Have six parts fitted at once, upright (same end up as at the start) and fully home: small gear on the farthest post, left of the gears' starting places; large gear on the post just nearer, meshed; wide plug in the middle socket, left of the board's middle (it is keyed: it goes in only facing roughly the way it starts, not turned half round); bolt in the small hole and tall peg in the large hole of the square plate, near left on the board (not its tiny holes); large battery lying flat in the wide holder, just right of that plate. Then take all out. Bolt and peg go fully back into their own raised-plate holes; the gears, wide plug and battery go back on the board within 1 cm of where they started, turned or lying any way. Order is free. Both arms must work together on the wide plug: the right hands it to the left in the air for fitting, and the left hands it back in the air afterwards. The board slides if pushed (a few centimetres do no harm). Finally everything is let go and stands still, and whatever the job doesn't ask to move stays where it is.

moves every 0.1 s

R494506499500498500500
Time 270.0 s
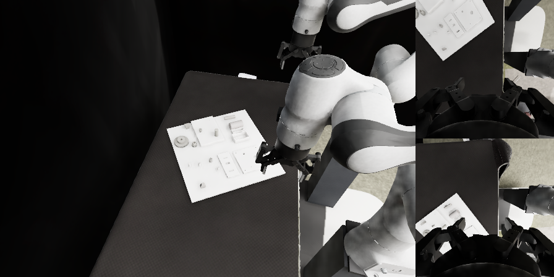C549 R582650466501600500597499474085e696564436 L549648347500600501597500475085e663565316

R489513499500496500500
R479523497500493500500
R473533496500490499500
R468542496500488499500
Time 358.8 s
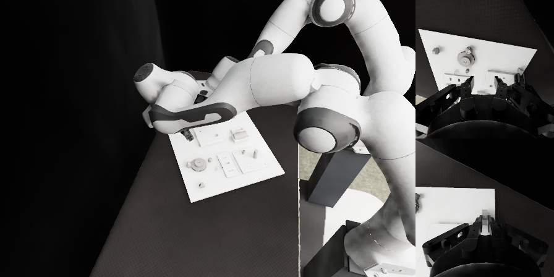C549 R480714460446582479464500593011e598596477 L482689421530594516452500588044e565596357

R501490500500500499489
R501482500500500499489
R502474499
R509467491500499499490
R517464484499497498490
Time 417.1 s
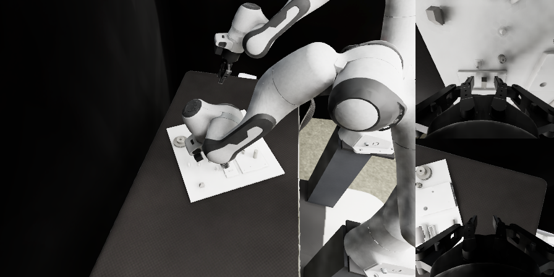C549 R514688505469595498494500600040e627569474 L516714408533594511466500594040e578581356

R499501492499498501509 L499501501500500500460
R498502483499497502500 L499501500500500500464
R498503470498494504500 L499501500500500500473
R497504460498492506500 L499501500500500500482
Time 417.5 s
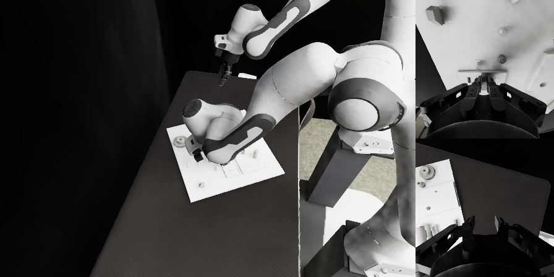C549 R513688500468595497491501600044e627569473 L516715408533594511466500594011e578581356

R498504452498490508500 L499496500500500500489
R499504450498489508500 L500492500500500500489
R502503455498490508500 L500489500500500500489
R502503457498490508500 L500483500
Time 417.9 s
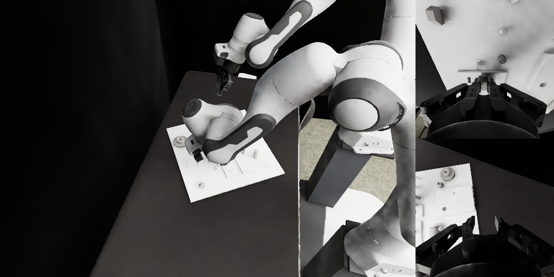C549 R511690485463593491481502598044e627568472 L516714408533594512466500594011e578581356

R502503457499490509500 L500476500
R502503458499490509500 L500470500
R501504455498490509500 L495466506500498500490
R500505454498490509500 L490464512499496500490
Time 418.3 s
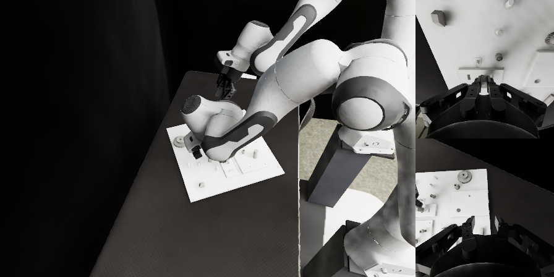C549 R511690472458590486471502596044e627568472 L515710409532594513466499594011e579579355

R499505456497490508500 L488466515499495499490
R498506455497490509500 L485471520498494498490
R497506454497490509500 L482477525498493498490
R497506455497491509500 L480481527498493498490
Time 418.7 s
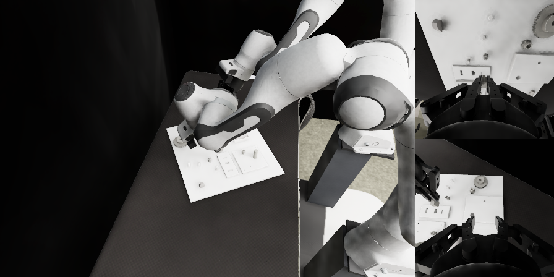C549 R511691458454587480461501592044e626569474 L509701415530594515461497592011e579580356

R497506454497491508500 L479486529497493497490
R496505455497492508500 L479489528497493497490
R495505457498493507500 L480491526497494497490
R496503467498495506500 L485494519497495497490
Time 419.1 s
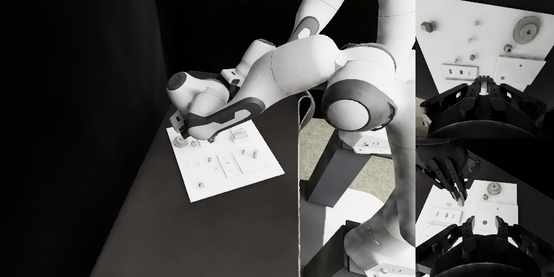C549 R510693445452584474454501589044e622572475 L502698423529594517456498590011e576584359

R493504473499497504500 L489495514497496497490
R490504480499498503500 L492496510497497497490
R488505484 L494495508497497498490
R486504486 L496495507498497498490
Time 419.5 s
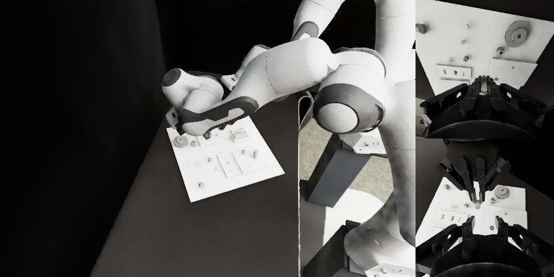C549 R509694438452583473451500587044e619573473 L499697427529594517454498589011e574587360

R485504489499502503500 L498495505497498498490
R486503491499502502500 L499495504497498498490
R487503492498502502500 L500496503497498498490
R488502492498502502500 L500496503497498498490
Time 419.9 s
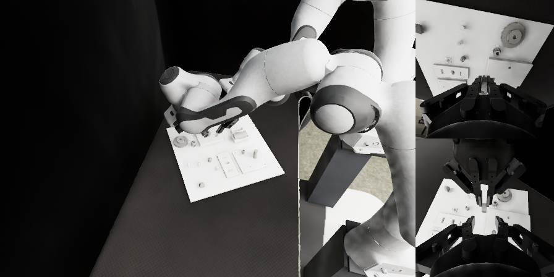C549 R507695435452583473450499587044e617574471 L497696429529594518453497588011e573588361

R488502493498502502500 L500496502497498498490
R489502494498503502500 L501496502497498498490
R490502496498503502500 L502497501497498498490
R492501498498503502500 L503497499497498498490
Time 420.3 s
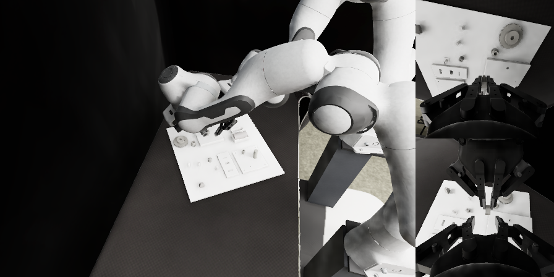C549 R506695433451583473451499587044e615574470 L496696430529594518453497588011e573589361

R493501499498502502500 L504497499497499498490
R494500500498502502500 L504497498497499498490
R494500500498502501500 L504497498497499498490
R495501500 L503497498497499498490
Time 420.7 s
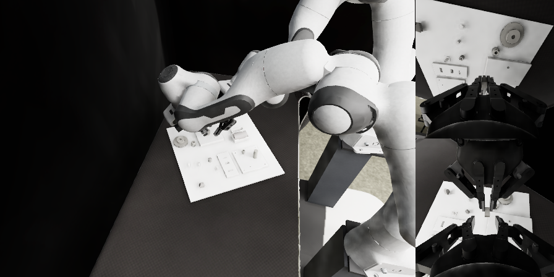C549 R505696433450582473451500587044e615575470 L497696430530594517452499588011e573589362

R496501500 L501498498
R498500500
L499501498
L499502498
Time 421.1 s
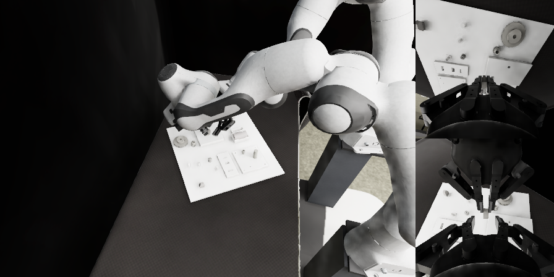C549 R504696433450582472452501588044e614576471 L497695430531594516452501588011e573590362

hold
hold
hold
hold
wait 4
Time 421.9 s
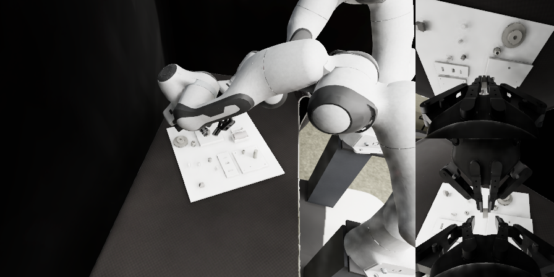C549 R504696433450582472452501588044e614576471 L497696429531594516452501588011e573590362

R500499500500500500460
R500500501500500500460
R500500501501500500460
R500500501501500500468
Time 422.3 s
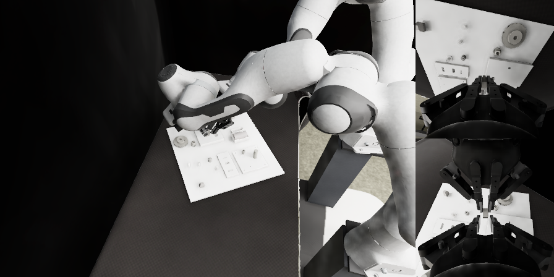C549 R504696433450582472452501588017e614576471 L497696429531594516452501588011e573590362

R500500501501500500478
R500500501501500500488
R500500501501500500489
R500500501501500500489
R500500501501500500489
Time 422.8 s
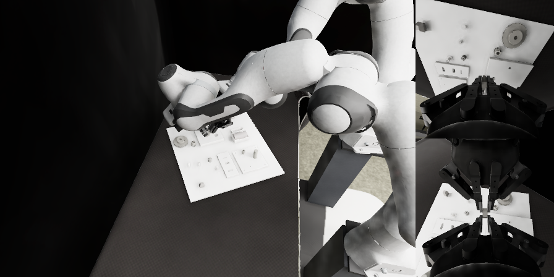C549 R504696433450582472453501588011e614576470 L497696429531594515452501588011e573590362

L500499501501500500521
L500499501501500500521
L495498498501500500521
L490497495501500500513
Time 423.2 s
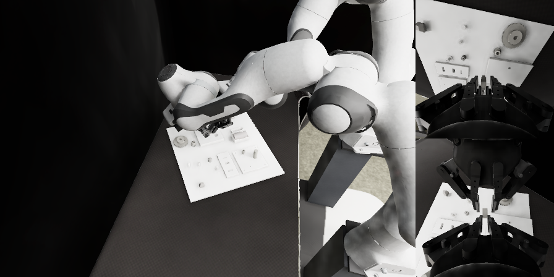C549 R504696433450582473452500588011e614575470 L497695429531594516452501588030e572590362

R505500505 L484495488501500500505
R510500508 L479494481
R509501515 L479492469499502502500
R509503521 L480490460498504505500
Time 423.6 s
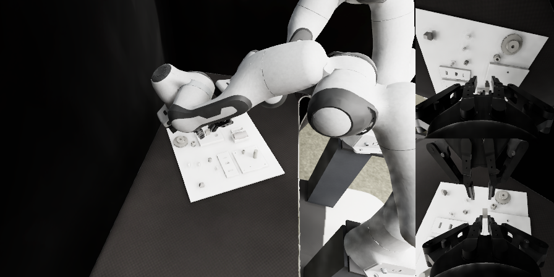C549 R504696435450582473453500588011e614575470 L492693426529594516451500587032e571590360

R507502517 L487492465498504504500
R499504516499500501490 L492489463497505505500
R491505515 L497486458497506507500
R484507514499500501490 L499485455497506508500
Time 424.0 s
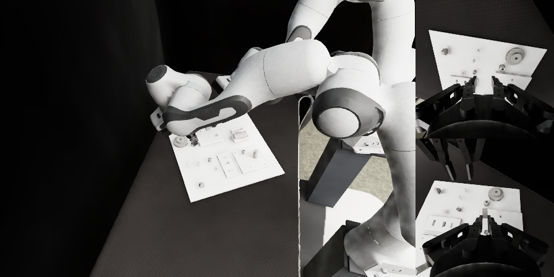C549 R504696442449582475456499590011e615576473 L486690414524596512454501589032e572587358

R474509519499501501490 L499483450497506509500
R466513524499501500490 L499483448497506510500
R464515523498501500490 L500484450497506509500
R461517524498501499490 L501485451497506509500
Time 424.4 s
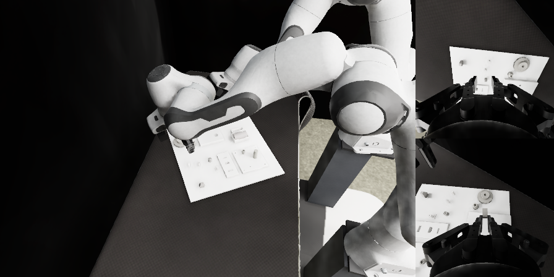C549 R496697449446582478459498591011e612579474 L484686401517598507458501591032e577581354

R460518525498502499490 L501486453497506509500
R461518524 L501488457498506509500
R464524520498502499490 L501488459498505508500
R469529516498502499490 L502489462498505507500
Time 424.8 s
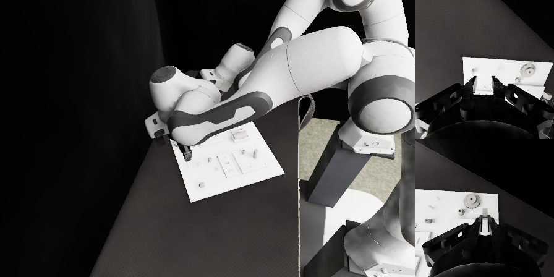C549 R487699458445581480462497593011e607584476 L482682390509600503461501592032e581575350

R474533512498502499490 L502490466499505507500
R480531508497501498490 L503492472499504506500
R485529504497501499490 L503494477499504505500
R490526502 L504496481499503504500
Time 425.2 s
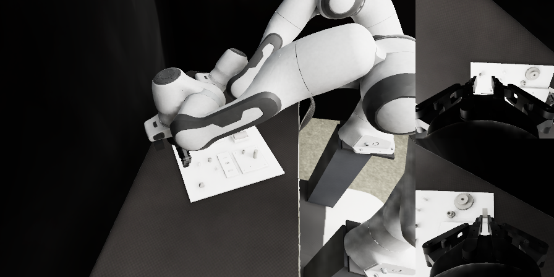C549 R482706460445582481464498593011e602590477 L481679383505600501463501593032e584572347

R493523500 L503497484500503503500
R495520499 L503497486500503503500
R495518499 L502497486500503503500
R495517499 L502497487500503503500
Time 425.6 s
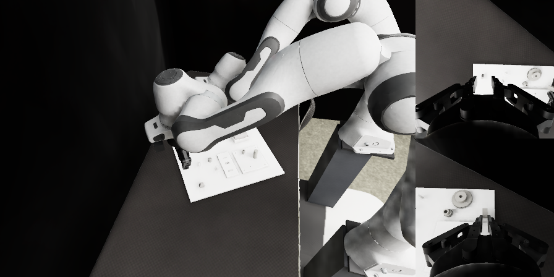C549 R482710460446582480464499593011e601593478 L481679380503600500464501593032e585571346

R495517499 L502497487500503503500
R495517499 L502497487500503503500
R495514499 L502498489500502503500
R495511500 L503499491
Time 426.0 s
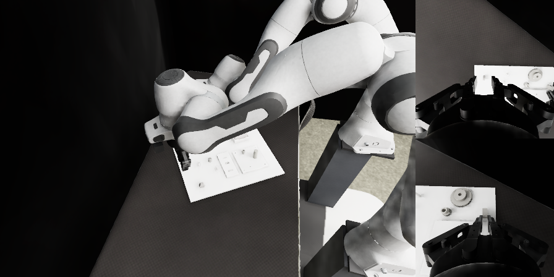C549 R482713460447582480464500593011e600595478 L481678378502600499465501594032e586571346

R495508500 L503499493
R495507500 L503500493
R496507500 L503500494
R496507500 L503500494
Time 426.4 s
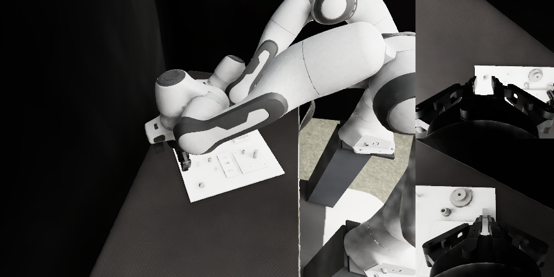C549 R482713460446582480464499593011e599595478 L481678378501600499465501594032e586570345

R497507500 L503499494
R500500500500500500490 L500500500500500500500
L500500500
hold
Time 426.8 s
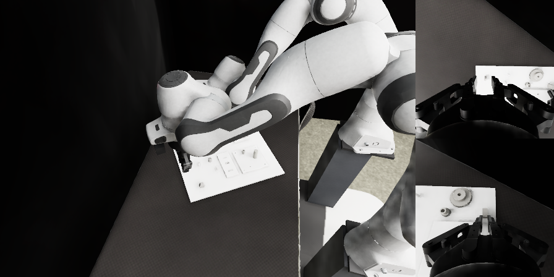C549 R481714460446582480464499593011e599596478 L481678377500600500466501594032e587570345

L499501502
L499501502
R499503500 L499501502
R497505501 L499501502
R497506501 L499501502
R497506501 L499501502
R498506500 L499501502
R498506500 L499501502
R498506500 L499501502
R498506500 L499501501
R498506500
R498506500
R498506500
R498506500
R498506500
R498506500
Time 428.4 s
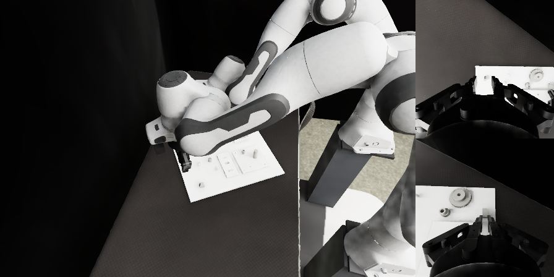C549 R481714460446582480464499593011e599596478 L481678377500600499466501594032e587570345

R498506500
R498506500
R498506500
R497503500
R496500500
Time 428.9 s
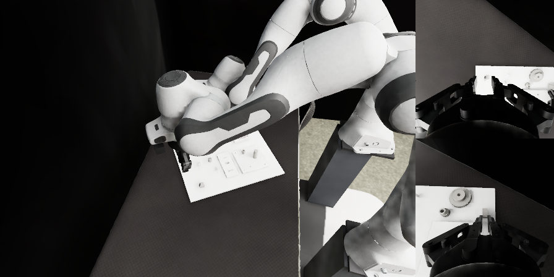C549 R481714460446582480464499593011e599596478 L481678377501600499466501594032e587570345

R496500499
R496501498
R497502498
R498503498
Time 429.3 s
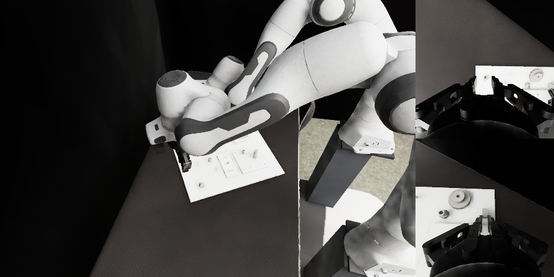C549 R480714460446582480464498593011e598596478 L481678377501600499466501594032e587570345

R499504499
R500504500
R500503500
R500503500
R501503500
R501503500
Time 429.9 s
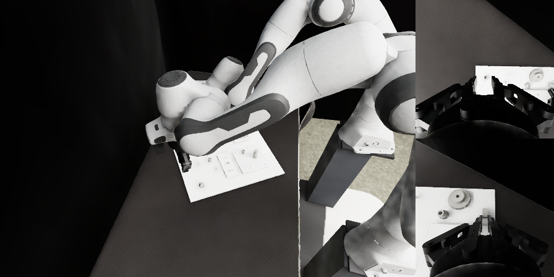C549 R480714460446582480464498593011e598597478 L481678377501600499466501594032e587570345

R501503500
R501503500
R501503500
R501503500
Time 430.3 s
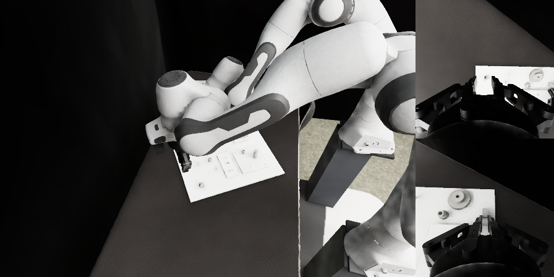C549 R480714460446582480464499593011e598597478 L481678377501600499466501594032e587570345

R501501500499500499540
R500498500499500499540
R500489500499500499540
R500477500499500500533
